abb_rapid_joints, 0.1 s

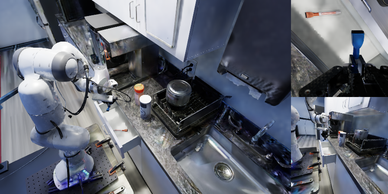R joints 47 5 -5 -149 -1 154 -7, 326 293 231, -1 -1 -100, -75 66 0, 10. Camera 104 -521 1127, 40 58 -71, 83 -56 0
MoveAbsJ [46.6,4.8,-4.6,-148.9,-0.9,153.9,-7.0], vmax, fine, tool0;
g_MoveTo 10.0;

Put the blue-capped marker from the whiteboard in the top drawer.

MoveAbsJ [46.1,12.9,-3.9,-147.6,0.6,161.2,-8.1], vmax, fine, tool0;
g_MoveTo 0.0;
